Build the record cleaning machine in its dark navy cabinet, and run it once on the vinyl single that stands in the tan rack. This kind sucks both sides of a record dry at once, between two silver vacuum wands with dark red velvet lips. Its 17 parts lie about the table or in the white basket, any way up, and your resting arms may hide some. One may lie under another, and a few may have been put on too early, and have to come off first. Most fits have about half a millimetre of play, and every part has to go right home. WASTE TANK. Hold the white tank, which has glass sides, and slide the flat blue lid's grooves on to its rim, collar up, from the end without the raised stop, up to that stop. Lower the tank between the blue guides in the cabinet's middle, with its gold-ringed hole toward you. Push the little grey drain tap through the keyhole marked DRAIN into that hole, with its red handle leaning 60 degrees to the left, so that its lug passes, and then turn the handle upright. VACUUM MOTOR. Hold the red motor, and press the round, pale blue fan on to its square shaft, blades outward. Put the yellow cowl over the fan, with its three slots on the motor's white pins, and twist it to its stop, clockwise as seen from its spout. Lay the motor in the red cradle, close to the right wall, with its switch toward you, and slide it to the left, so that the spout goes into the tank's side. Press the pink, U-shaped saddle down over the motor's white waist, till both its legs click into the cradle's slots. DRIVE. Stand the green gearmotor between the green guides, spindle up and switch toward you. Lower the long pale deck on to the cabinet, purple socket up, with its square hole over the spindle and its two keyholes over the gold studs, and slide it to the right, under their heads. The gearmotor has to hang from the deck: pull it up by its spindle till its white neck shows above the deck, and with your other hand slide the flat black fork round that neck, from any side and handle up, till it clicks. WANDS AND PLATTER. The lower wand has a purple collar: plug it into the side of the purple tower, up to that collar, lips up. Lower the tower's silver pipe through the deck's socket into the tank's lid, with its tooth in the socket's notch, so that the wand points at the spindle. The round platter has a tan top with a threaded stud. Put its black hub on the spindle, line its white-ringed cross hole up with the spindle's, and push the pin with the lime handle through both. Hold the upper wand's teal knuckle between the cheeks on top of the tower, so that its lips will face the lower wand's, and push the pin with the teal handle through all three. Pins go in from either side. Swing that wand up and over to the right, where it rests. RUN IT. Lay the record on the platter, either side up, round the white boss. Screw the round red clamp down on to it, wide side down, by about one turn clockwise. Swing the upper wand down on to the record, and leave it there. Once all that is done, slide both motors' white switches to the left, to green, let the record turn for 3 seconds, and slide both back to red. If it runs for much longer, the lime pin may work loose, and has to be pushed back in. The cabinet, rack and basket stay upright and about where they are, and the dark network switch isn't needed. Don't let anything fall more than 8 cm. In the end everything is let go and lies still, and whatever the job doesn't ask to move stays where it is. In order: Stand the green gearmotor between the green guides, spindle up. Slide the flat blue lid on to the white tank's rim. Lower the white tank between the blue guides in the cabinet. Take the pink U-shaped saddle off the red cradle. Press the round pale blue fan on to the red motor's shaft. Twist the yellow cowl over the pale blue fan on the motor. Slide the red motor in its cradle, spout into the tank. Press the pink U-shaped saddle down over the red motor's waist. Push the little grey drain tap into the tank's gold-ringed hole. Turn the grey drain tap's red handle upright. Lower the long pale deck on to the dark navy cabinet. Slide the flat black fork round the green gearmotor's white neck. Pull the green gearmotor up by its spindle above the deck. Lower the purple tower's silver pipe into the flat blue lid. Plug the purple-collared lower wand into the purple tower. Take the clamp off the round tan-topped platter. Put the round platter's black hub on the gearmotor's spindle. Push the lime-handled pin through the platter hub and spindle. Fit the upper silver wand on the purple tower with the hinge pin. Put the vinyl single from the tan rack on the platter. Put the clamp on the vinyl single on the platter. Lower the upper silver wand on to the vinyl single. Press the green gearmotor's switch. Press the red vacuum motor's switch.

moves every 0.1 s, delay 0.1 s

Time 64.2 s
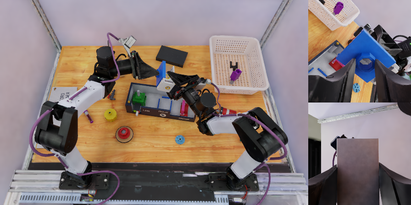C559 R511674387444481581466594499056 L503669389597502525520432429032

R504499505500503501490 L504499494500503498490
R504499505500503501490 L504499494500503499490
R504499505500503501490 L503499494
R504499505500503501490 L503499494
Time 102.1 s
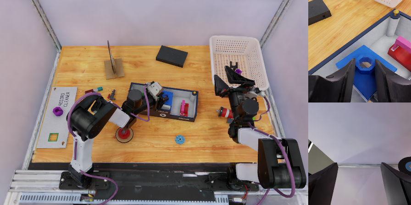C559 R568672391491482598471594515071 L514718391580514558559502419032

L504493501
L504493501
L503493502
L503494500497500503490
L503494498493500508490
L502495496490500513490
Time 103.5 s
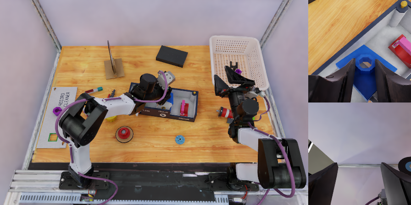C559 R568672391491482598471594515071 L517717393569548554561501421032

L495512489483502524490
L494513489483502524490
L493514488483502525490
L491515486482502525490
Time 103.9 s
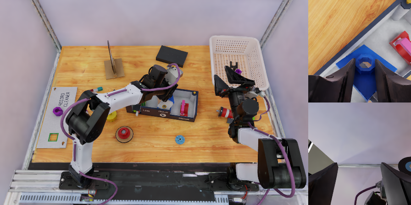C559 R568672391491482598471594515071 L519718394559566547562501421032

L489516485482502526490
L486515482485502521490
L484514482489503516490
L484513482492503511490
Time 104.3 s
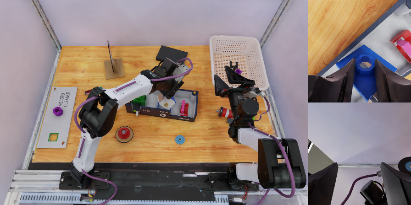C559 R568672391491482598471594515071 L520719395548579540562502421032

L486513484493503509490
L500500500500500500490
hold
hold
L499501498
L499501498
L499501498
L499501498
L499501499
hold
hold
L499501499
hold
hold
hold
hold
L499501499
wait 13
L504493504504501493490
L508485509508501486490
L508478509513502478490
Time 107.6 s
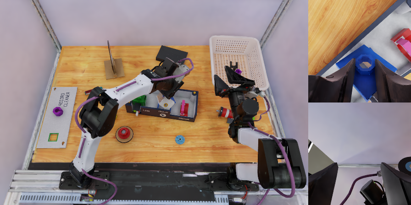C559 R568672391491482598471594515071 L520719395547579539562502421032

L509470508517502472490
L509467507518503467490
L510464506520504465490
L510463505520504464490
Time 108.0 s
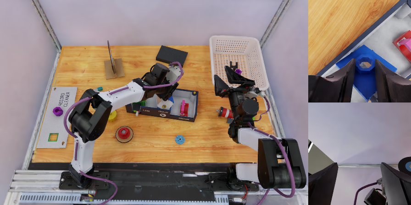C559 R568672391491482598471594515071 L517719395559565548563501422032

L510462503521505464490
L510463501521505465490
L509463499521505466490
L507467497519505468490
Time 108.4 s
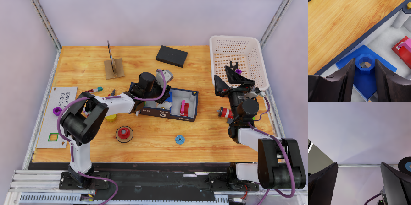C559 R568672391491482598471594515071 L515718395571543555562497422032

L505471495517505471490
L504482494513505477490
L502493492509504484490
L503495494507504490490
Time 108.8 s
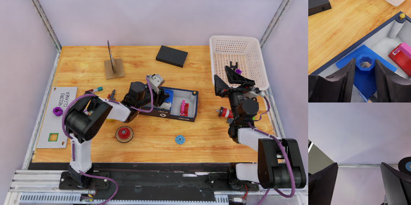C559 R568672391491482598471594515071 L514717394578521558561491421032

L503496495505503494490
L502497496504503497490
L501497496504502498490
L501497496504502498490
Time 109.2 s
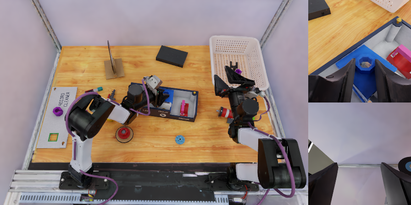C559 R568672391491482598471594515071 L514716394580515558560490421032

L501497496503502499490
L501498497503502499490
L502499497
L502499497
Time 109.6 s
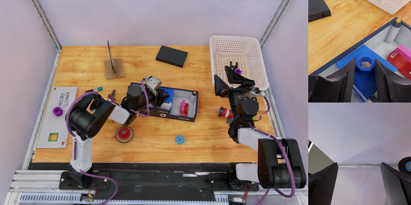C559 R568672391491482598471594515071 L514716394580513558560491420032

L502499498
L501500498
L501500498
L501500498
